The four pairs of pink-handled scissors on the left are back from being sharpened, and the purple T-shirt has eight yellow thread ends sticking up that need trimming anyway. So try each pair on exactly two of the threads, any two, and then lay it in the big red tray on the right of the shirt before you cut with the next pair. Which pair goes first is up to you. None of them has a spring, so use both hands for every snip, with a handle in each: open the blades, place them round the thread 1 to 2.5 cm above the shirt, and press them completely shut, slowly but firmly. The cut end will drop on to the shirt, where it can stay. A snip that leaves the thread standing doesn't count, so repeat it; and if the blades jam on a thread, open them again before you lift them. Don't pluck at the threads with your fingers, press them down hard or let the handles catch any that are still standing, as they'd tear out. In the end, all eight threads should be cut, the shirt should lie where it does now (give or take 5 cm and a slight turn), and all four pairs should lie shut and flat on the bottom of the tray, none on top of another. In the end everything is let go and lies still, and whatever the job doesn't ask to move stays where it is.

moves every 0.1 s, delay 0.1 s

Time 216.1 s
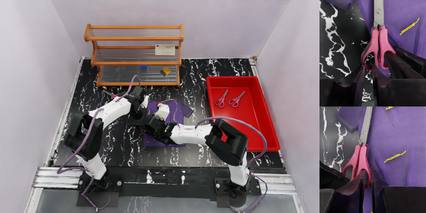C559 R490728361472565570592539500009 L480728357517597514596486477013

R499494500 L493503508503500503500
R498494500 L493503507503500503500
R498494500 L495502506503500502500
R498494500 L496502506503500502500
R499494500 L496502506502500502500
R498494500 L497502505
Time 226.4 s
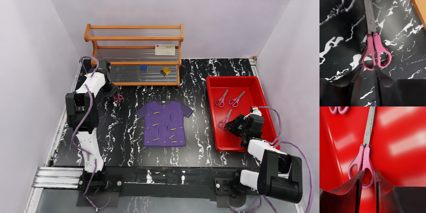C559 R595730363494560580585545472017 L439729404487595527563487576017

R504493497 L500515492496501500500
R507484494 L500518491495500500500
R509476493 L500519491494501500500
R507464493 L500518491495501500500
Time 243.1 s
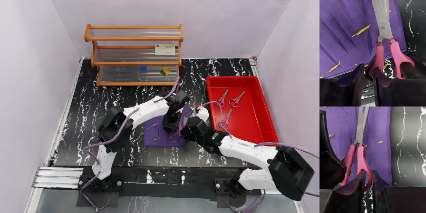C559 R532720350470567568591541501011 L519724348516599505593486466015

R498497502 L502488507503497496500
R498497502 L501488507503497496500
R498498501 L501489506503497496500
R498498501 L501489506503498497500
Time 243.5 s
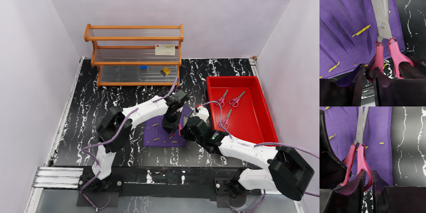C559 R532719351469566569591542501011 L519724348518598505593485468015

L502492505503498497500
R502503498 L503495503
R503505496 L503497502
R503506496498499498491 L502498501
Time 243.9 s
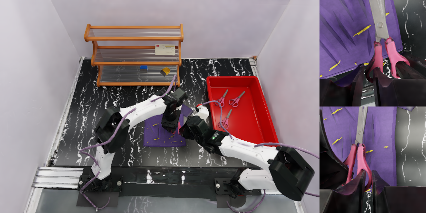C559 R531717352468563571590544502011 L519722349520598507594483469015

R503506495498499498491
R503506496498499498491
R503506496498499498491
R503506496498499498491
R502506496498499498491
R502506496498499498491
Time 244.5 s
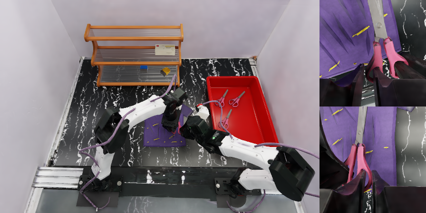C559 R531717352468563571590544502011 L520721350521598508594483469015

R503506496498499498491 L500500500500501500486
R503505497 L500500499500501501486
R502504498 L499501500500500501490
R502504498 L498501501500500501491
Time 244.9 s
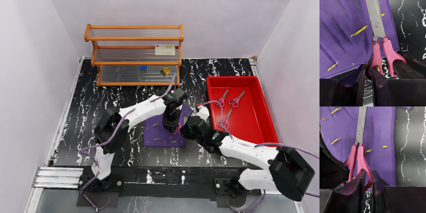C559 R531718352468563570590544501011 L520721349522597507593481469010

R502504498 L498501501500500501491
R502504498 L498501501500500501491
R502503498 L498501501
R501503498 L498501501
R501503497 L498501501
R501503498
R502503498
R502503499
R502503498
R502503498
R502503499
R502503500 L499501501500502500491
R501502500500499500491 L498502501500503499491
R502504500500497501491 L498504501500506499491
R502505500500496501491 L497505502499507499491
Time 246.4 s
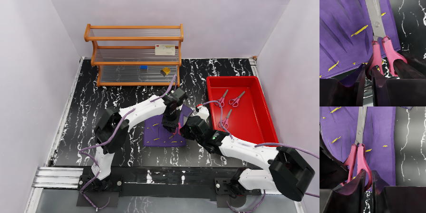C559 R531718352467564570590544502011 L520721349521597507593482468009

R503507501500495501491 L497507503499510498491
R503508501500494501491 L497509504499511497491
R504511501499494501491 L497512504498514497491
R505513500499493501491 L497514504498515497491
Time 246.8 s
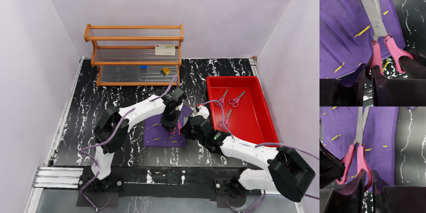C559 R531719352462563568589545508011 L518722350522597506590483460009

R506514501499493501491 L498515505497516496491
R505515501499493500491 L498516506497517496491
R504515501499493500491 L497516505497516496491
R503514501499493500491 L497516505497514497491
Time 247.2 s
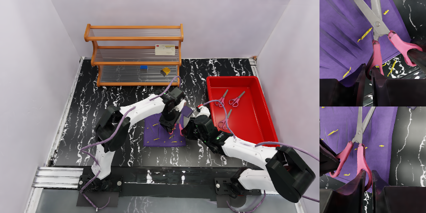C559 R533722352456563565587547514011 L517725351524597501583481447009

R503512501500494500491 L498514505498512497491
R503511501499495500491 L499513504497511497491
R503510501499496500491 L500512504497509497491
R502509501 L500511503497507498491
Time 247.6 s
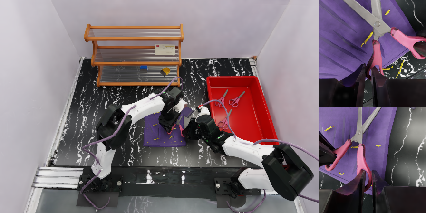C559 R534724352452562562586547519011 L516727352525597498576479439009

R502507502 L501508504498505498491
R501505504 L502506505499503498491
R501503507 L503505508
R502503510 L504505510
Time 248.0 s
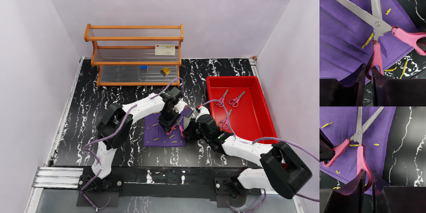C559 R534726352450563560586547521010 L515728352525597496572478434009

R503503514 L505505514
R503502517 L506503517
R502500519 L506502519
R501499518 L504501518
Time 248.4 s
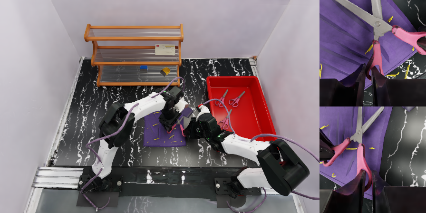C559 R535727354451563560586547521010 L516730355526597496571478433009

R500499516 L503500515
R500499514 L503500513
R499499514 L503501513498499499491
R500499513 L503501512
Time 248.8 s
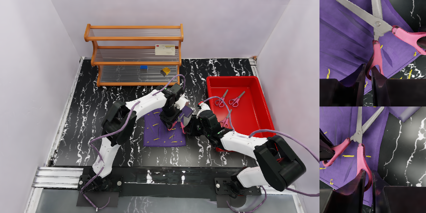C559 R536727358451563560586547521010 L517730358526597496571478433009

R499499512 L502501511498499498491
R499499511 L502501509498498498491
R498499509 L501500507498498498491
R498498508 L502500507498498498491
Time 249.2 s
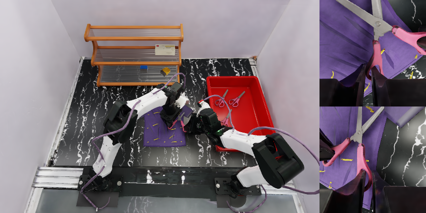C559 R537727359451563560586547521010 L518730360525597495571478433009

R498498507 L502500505
R499498506 L502500505
R499499506 L502501505
R499499506 L502501505
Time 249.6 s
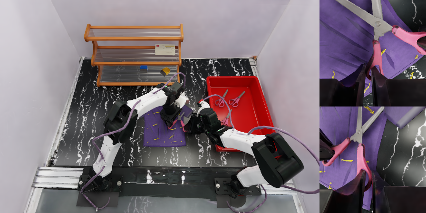C559 R537727360451563560586547521010 L518730360525597495571478433009

R499499506 L502501505
R499498504 L501501503
R499498502 L501500502
R499498501
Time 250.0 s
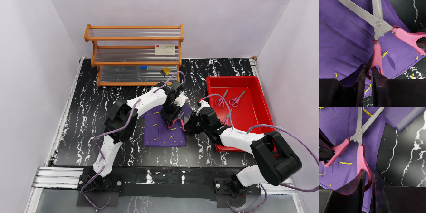C559 R537727361451563560586547520010 L518730361526596495572477434009

R499498501
R499498501
R500498501
R500498501
R500498501
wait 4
R498499500500502500491 L501500499500498500491
R497500500500505499491 L500500498500495501491
R496500499500509499491 L501500497501492501491
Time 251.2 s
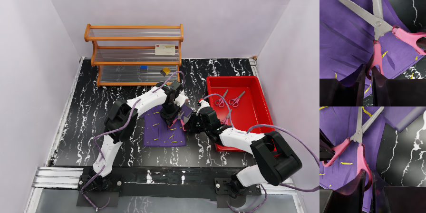C559 R537727361452564560586547519010 L518730362527596494572476435009

R494500499500511499491 L502500495501489502491
R494500498499512499491 L502500494501487502491
R494499498499513499491 L503499492502486502491
R493498498500513499491 L503497492503486503491
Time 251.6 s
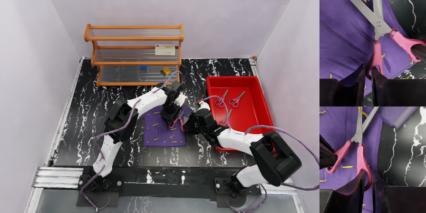C559 R536728361460565564589546509010 L519731361527596495578475442009

R491496499501513499491 L502495494504485503491
R490494501502513499491 L501494495505485504491
R490494502502513499491 L501493496505485504491
R489495503502513500491 L501494497506485505491
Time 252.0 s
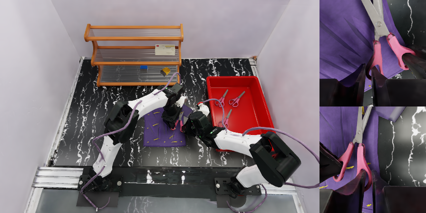C559 R535728359470567568590543497010 L521731359527596497584475453009

R490496502502513500491 L501495497506485505491
R490496502502510500491 L501496496506488504491
R491496502502507500491 L500495497505491504491
R492495503502503500491 L498495498506495503491
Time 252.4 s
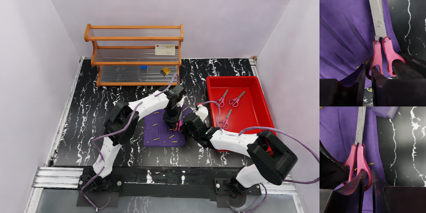C559 R533728359479568570590542486010 L523731358525597500590477463009

R493495503503502501491 L497495499506497503491
R494495503 L497495499506499503491
R494495503 L496495499506500503491
R493495503 L496495499506500503491
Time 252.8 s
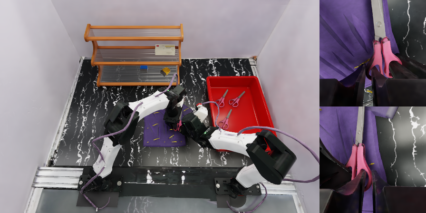C559 R533728359481568571590541484010 L523731358525597501591477466009

R494496503 L496495499505500503491
R495496504 L498496500504500502491
R497497504 L500497501
R499498503
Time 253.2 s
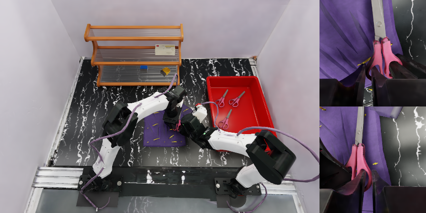C559 R532727359481567572590542485010 L522730358522597506592481466009

R499499502 L502499498
L502499498
L502499498
L502499498
L502499498
L502499498
L502499498
L502499498
R499498498 L500498496500501499491
R498497495 L497496495
R497494490500498500491 L495494491500502500491
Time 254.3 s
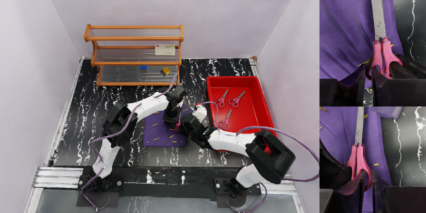C559 R531727360480566572590542486010 L521730358521597507592482466009

R496491487 L493491488
R495488486500495500491 L488488488499506499491
R493487485500492500491 L483487489499509499491
R491489491500488501491 L477489496499513498491
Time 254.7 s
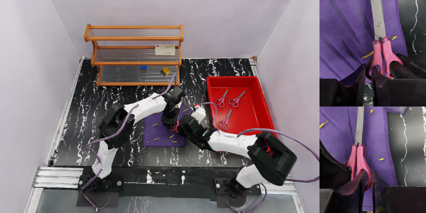C559 R529725357478565572589543488010 L519728356521597508592482465009

R489491497499485501491 L473491501498517498491
R484495502499482501491 L466496506497519498491
R480498505499480501491 L462499510497520498491
R476503505499480501491 L459504510497519499491
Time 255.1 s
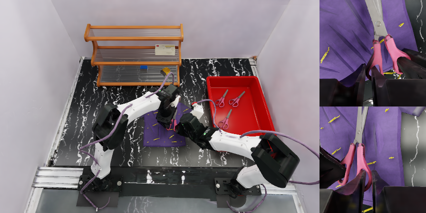C559 R526722358470564570590544498010 L513725357525597506587480455009

R475507504499481501491 L460508508497518499491
R477509502498484500491 L464509506497515500491
R479509501499486500491 L468510505497513500491
R483508501499488500491 L473508504497511500491
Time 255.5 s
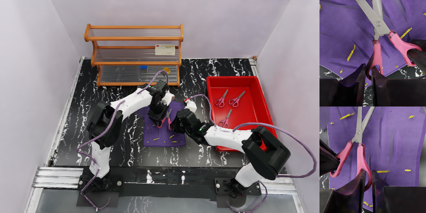C559 R519723361460564566589545510010 L503727361527596502581478446009

R485508500499489500491 L477508503498511500491
R489507498499490500491 L481507501497509500491
R491506497499491499491 L484507499497508500491
R495505496498493499491 L489505498497507500491
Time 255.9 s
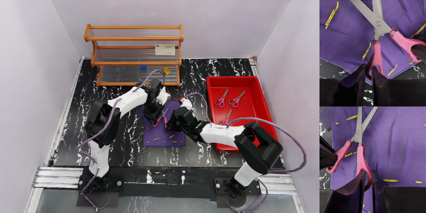C559 R515725363456563564588546515010 L497728363527596500578478441009

R497505496498494499491 L492505498497505499491
R499504498498494499491 L494505500497505500491
R500504500498494499491 L496505502497504500491
R501504504498495499491 L498505506497504500491
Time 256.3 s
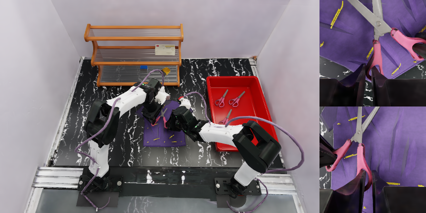C559 R514725364455563563587546517010 L496728364527596500577478440009

R503505508498496499491 L499505510497504500492
R504505510498497499491 L501505513497505500492
R505507508498497499491 L502507511495505500492
R505509505497497499491 L501509507494505500492
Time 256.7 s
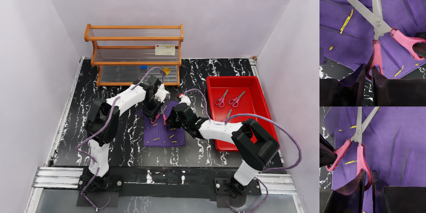C559 R514724368454563563587546518010 L496727368528596503577480439009

R504509503497496499491 L501509505494504500492
R503508503497496498491 L500509504494504500492
R503508502497496498491 L500508504494504500492
R503508500497497498491 L500508502494504500492
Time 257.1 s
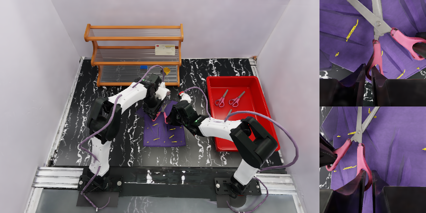C559 R514725371454562563587546518010 L497728371528596503577480439009

R504508498497496498491 L501508500494504500492
R503509496497496498491 L500509498493504500492
R503509495497496498491 L500509497493504500492
R503509494497496498491 L500509496494504500492
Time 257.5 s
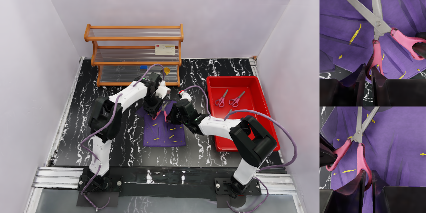C559 R515724372454562563587546518010 L497728373527596503577480439009

R502508493497496498491 L499509495494504500492
R502508493497496498491 L499509495494504500492
R502508493497496498491 L499509495494504500492
R502507494497496498491 L499508495494503500492
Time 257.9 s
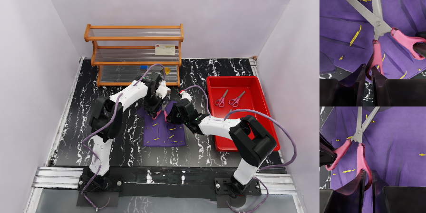C559 R515725372454563562587546518010 L497728373527596501576479438009

R501505495498497499491 L498505495496501500492
R500502497 L498502496
L498500498
L499500498
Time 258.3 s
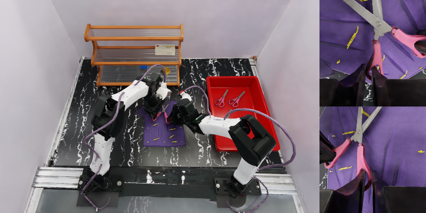C559 R515727371453565559587546518010 L497730372528596497574476437009

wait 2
R500501500 L498501500500500500492
R498501500499499500491 L497501500500501499492
R497502500 L496502500
R496503500499498500491 L494503499499502499492
